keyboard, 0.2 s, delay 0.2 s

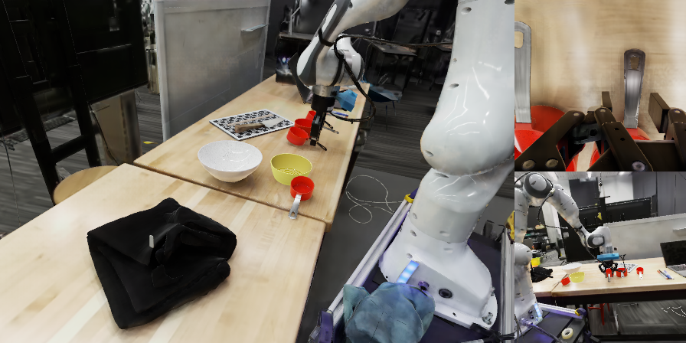R 241 443 953, 0 100 1, -36 1 -93, 42. Camera 469, 4 53 85, 100 -8 0

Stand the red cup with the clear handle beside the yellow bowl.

> r4 x1
